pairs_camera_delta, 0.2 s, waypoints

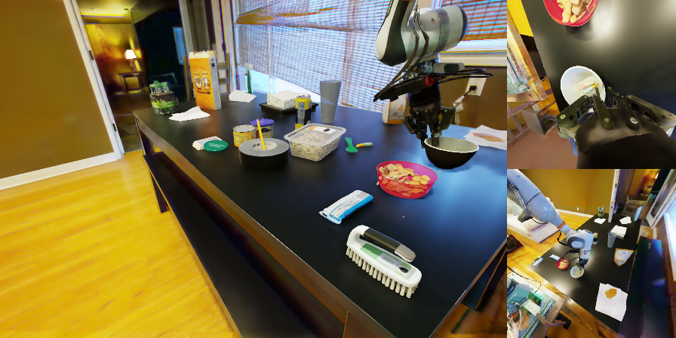R 498 -74 691, 20 97 10, -34 -3 94, 25. Camera 322, -6 -89 -44

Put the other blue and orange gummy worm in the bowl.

position x=-2 y=-10 z=-2 rotation rx=+1.3 ry=+1.0 rz=+0.6 grip=+1
